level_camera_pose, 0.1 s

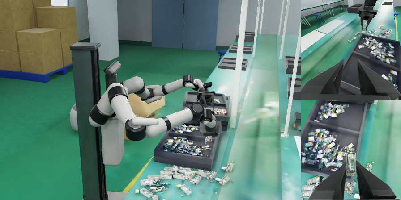R 295 722 1458, 8 81 59, 100 -3 -9, 23. L 341 671 1725, 16 45 -88, -99 6 -15, 35. Base. Camera 875, 0 34 94, 100 0 0
R574681614508581559600497491023 L585668681516545412401506485035 B500500500

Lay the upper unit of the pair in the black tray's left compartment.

R575679619508580559600496492012 L585668679514544411401507488035
